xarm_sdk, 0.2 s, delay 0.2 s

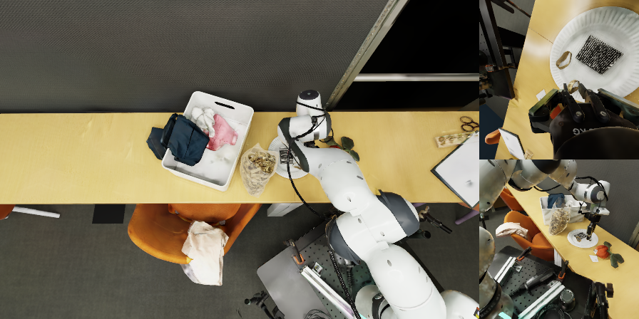R 634 -145 56, -34 1 -94, 94 1 -34, 34. Camera 455 310 1182, 26 -15 -95, -51 -86 -1
arm.set_servo_cartesian([634.0, -145.0, 56.4, -160.0, -0.6, 90.5])
arm.set_gripper_position(331)

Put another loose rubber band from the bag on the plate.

arm.set_servo_cartesian([638.4, -145.3, 36.3, -159.8, 0.0, 89.6])
arm.set_gripper_position(3)
